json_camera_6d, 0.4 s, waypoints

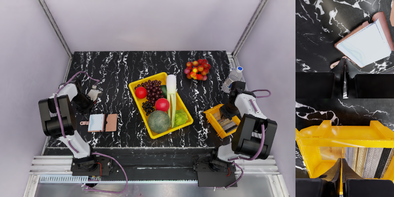R 411 101 980, 24 38 89, 46 76 -45, 1. L -336 101 1022, 20 49 85, 82 39 -41, 0. Camera 963, -1 -50 -86
{"right": {"position": [0.411, 0.101, 0.980], "rotation": [0.853, -0.521, -0.007, 0.462, 0.762, -0.453], "gripper": 0.001}, "left": {"position": [-0.336, 0.101, 1.022], "rotation": [0.531, -0.781, 0.327, 0.824, 0.386, -0.415], "gripper": 0.000}}

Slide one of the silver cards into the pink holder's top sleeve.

{"right": {"position": [0.410, 0.103, 0.978], "rotation": [0.860, -0.510, 0.022, 0.462, 0.760, -0.457], "gripper": 0.000}, "left": {"position": [-0.336, 0.101, 1.022], "rotation": [0.532, -0.781, 0.327, 0.823, 0.387, -0.415], "gripper": 0.000}}
